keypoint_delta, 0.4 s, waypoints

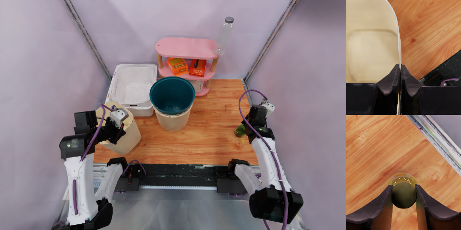R 429 685 356, 54 57 61, 75 -1 -66, 29. L -246 602 260, 42 70 58, 78 5 -63, 2. Camera 859, -1 86 51, 100 2 0

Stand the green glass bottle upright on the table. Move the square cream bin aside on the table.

R500496501520498483477499521 L500505503497499503504499497
